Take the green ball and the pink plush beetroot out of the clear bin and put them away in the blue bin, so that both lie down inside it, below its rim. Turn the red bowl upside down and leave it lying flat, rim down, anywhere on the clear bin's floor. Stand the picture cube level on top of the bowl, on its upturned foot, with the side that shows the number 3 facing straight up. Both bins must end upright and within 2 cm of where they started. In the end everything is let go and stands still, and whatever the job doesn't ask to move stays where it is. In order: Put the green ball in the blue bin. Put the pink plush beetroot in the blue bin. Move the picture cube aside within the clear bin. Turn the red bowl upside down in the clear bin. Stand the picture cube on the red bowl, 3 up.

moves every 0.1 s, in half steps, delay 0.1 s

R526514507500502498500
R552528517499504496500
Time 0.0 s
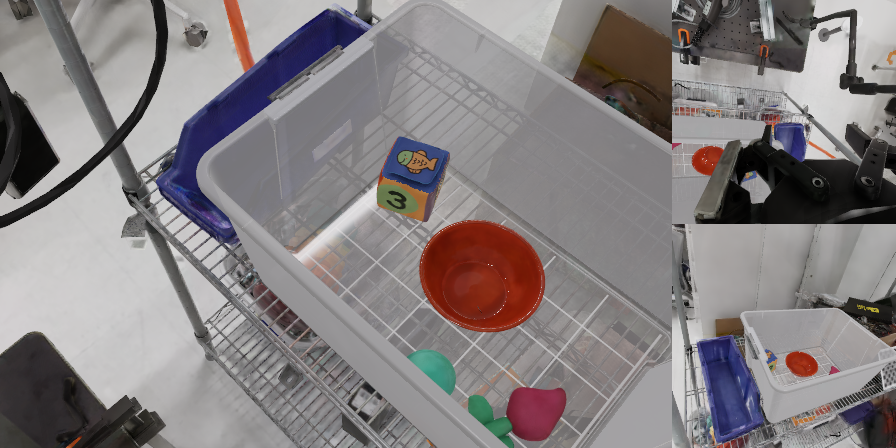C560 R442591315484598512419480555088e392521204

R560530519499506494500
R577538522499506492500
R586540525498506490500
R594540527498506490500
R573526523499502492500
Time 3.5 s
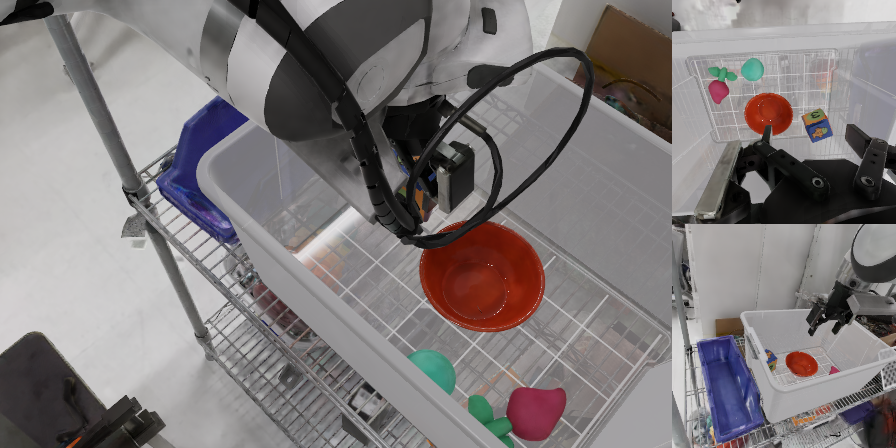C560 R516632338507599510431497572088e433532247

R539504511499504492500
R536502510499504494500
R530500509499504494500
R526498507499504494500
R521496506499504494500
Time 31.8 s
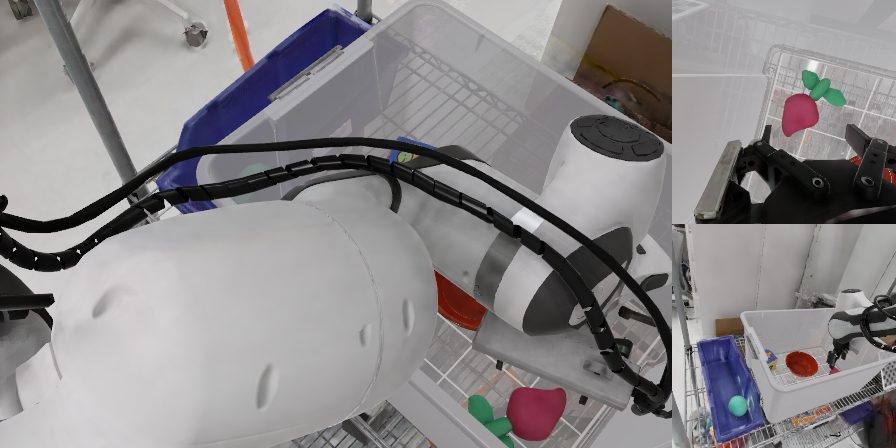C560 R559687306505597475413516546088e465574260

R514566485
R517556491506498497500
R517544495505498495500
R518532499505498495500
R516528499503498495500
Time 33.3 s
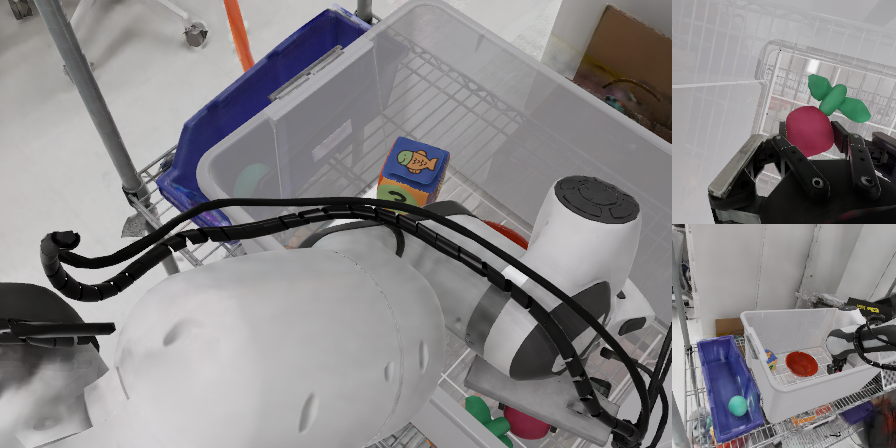C560 R559702302504597475412515546053e468582260

R510510500504500497460
R508510501504500497460
R504508501502500498460
R502508502
R500506502
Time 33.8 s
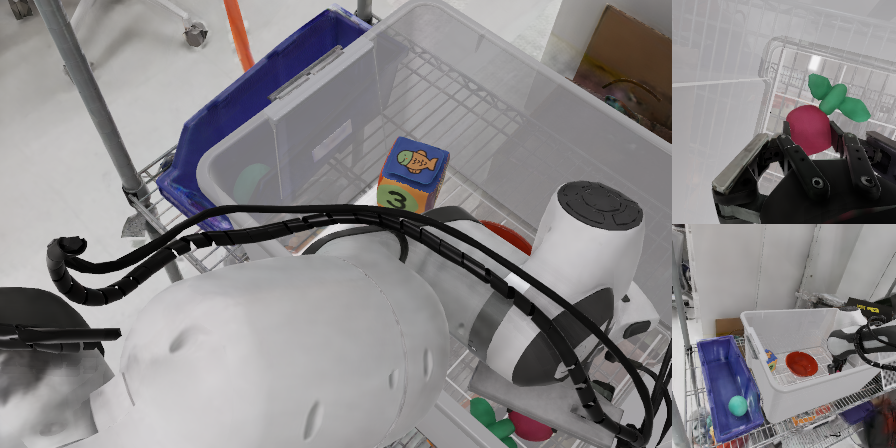C560 R560703302505597476413516546049e468582259

R500504502
R500504502
R500504502
R498504500
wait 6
R498466500
R498428500500502500490
R485386509504512501490
R470348516509522502490
R442328525511534506490
R433364514507530507490
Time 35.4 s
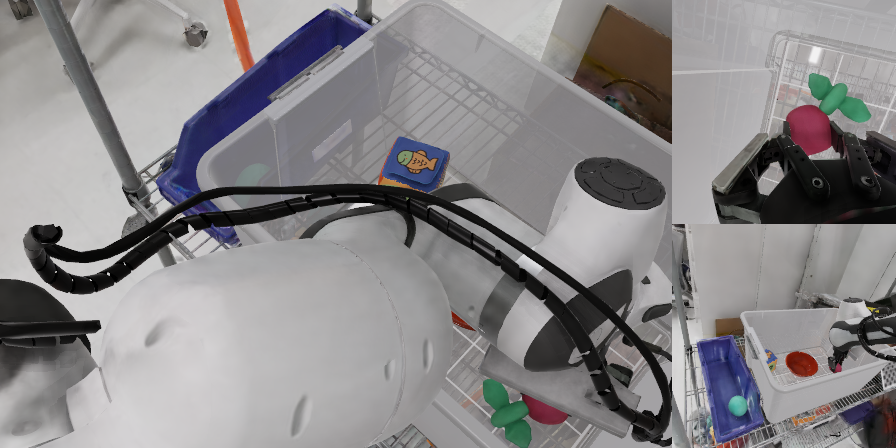C560 R563692305507598481415516550049e467577259

R414370518508534509490
R395380527508542511490
R381376540510548512490
R397400527506538511490
R390400532506540511490
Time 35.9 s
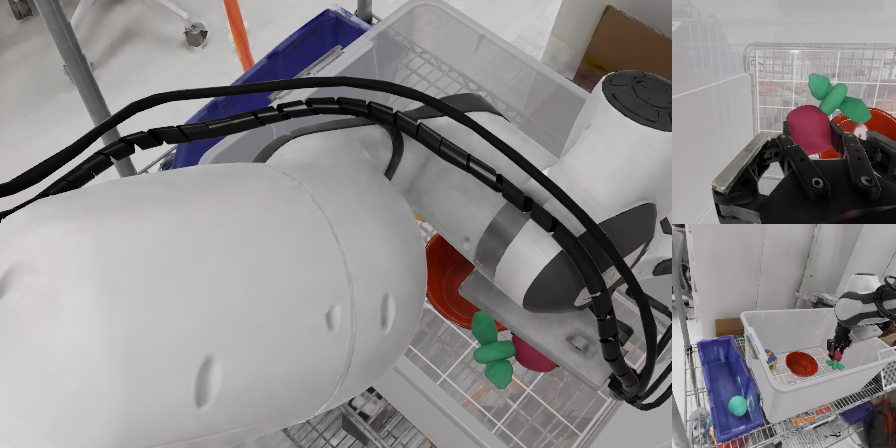C560 R556674313502599488426509566049e462564257

R385400537506544511490
R373396550508552513490
R364390557508554513490
R388414535504540511490
R396426523500536512490
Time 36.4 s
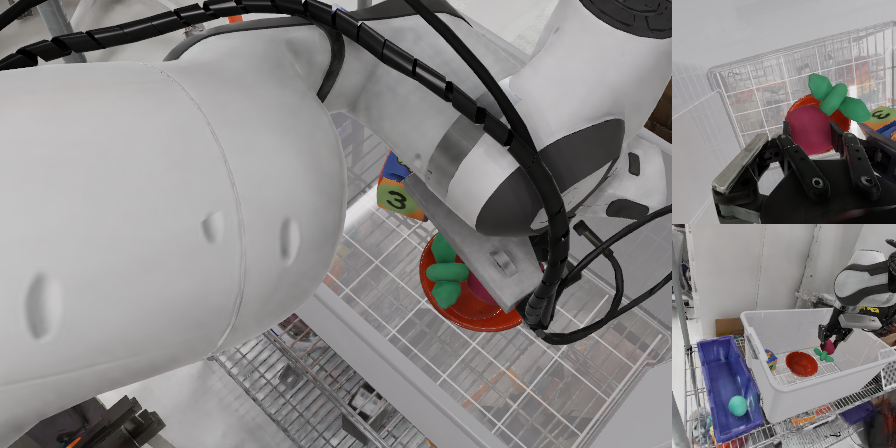C560 R541657328496600498447499585049e454554257

R404438518500536512490
R403440524501538514490
R398438531501540514490
R395434538501540514490
R395436536500540512490
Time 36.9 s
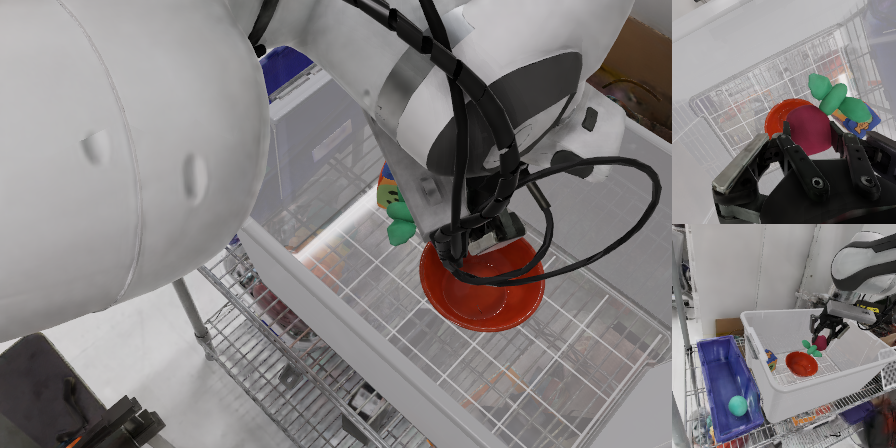C560 R530648337492600504466493594049e449549257

R395438538500540512490
R395442536499542514490
R398446533499540514490
R400448533499540514490
R399450535497542515490
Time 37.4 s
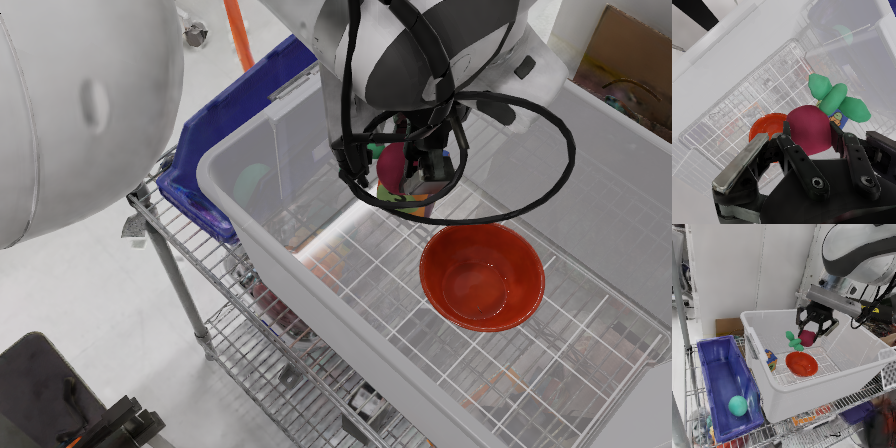C560 R518641350489599510489488599049e443546259

R404454532497540515490
R403456534497540515490
R403458538497542515490
R411460535496538513490
R412462541496540513490
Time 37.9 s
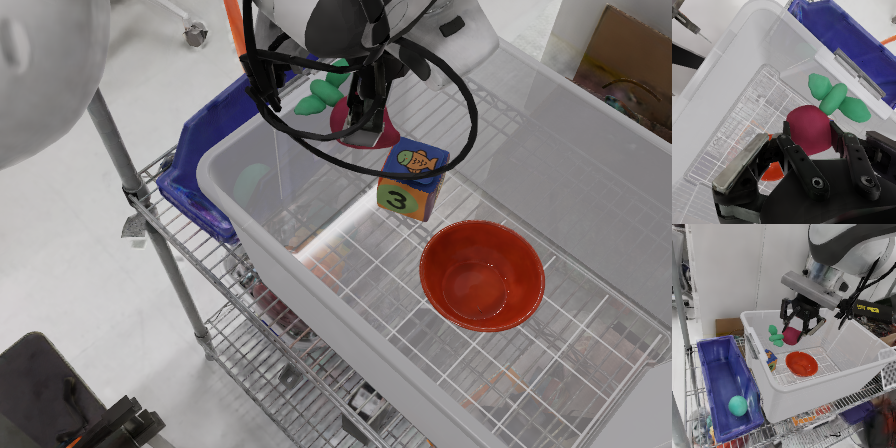C560 R505636361487598515513487598049e439544261

R413464546496542513490
R422466543496540511490
R426472550496542509490
R425476556496544509490
R436480548496538509490
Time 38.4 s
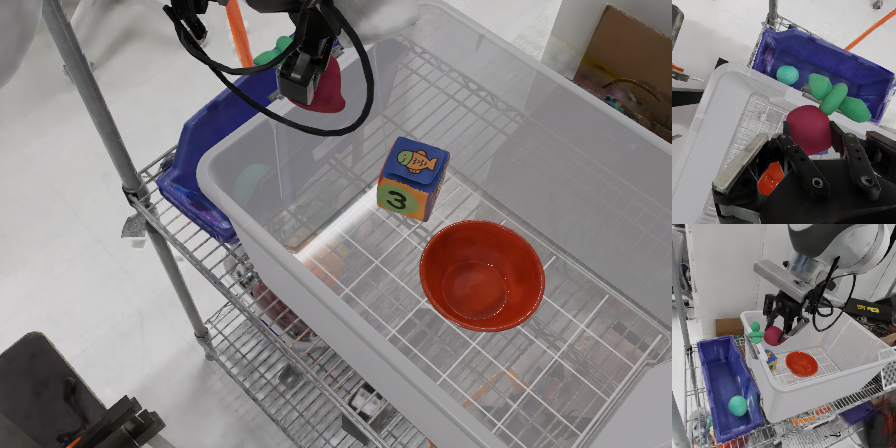C560 R493633371485597518536489593049e435544263

R437490556496542509490
R440498562493546507490
R452500551493540507490
R452510558493542505490
R453516564492546503490
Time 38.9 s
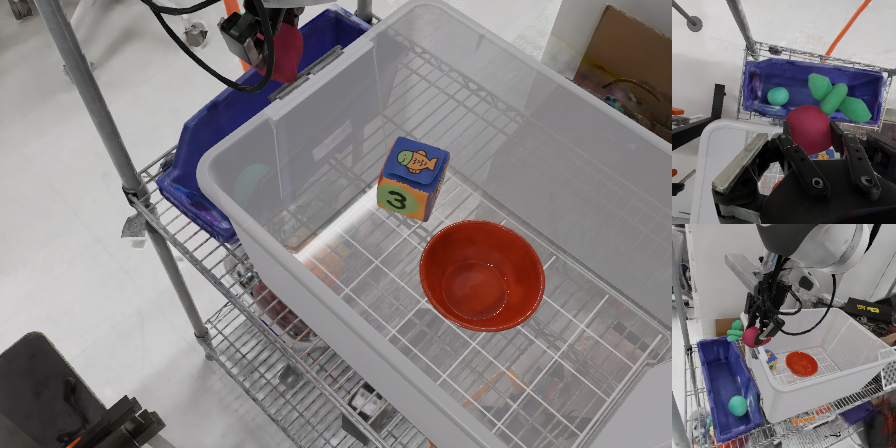C560 R484633382486597520557492581049e432547268

R462512550492538503490
R465524551490540500490
R471534554489546496490
R481526540489536496490
R491540538488536490490
